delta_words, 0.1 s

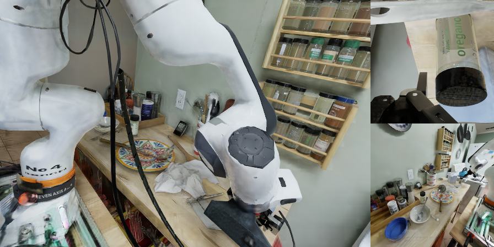R 265 403 395, 41 82 40, -69 0 72, 68. Camera 503, 7 37 93, 98 -18 0

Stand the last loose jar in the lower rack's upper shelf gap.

R right 0 close 4
